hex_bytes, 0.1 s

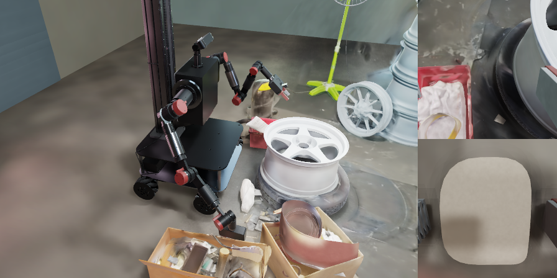R 134 1446 1119, 9 97 24, 94 0 -34, 69. L 531 964 1925, 70 68 -21, -28 -1 -96, 70. Base. Camera 1467, 0 56 83, 100 0 0

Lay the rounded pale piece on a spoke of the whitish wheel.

7F680181580080080003A800800800800800800000800800800
